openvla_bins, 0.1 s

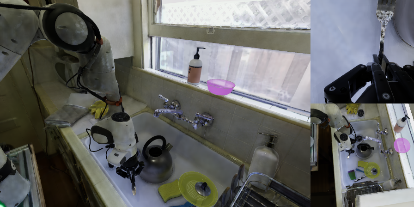R -108 361 726, 7 91 42, 97 -16 19, 11. Camera 559, 1 -88 -47

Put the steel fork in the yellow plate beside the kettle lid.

130 128 126 128 125 126 0
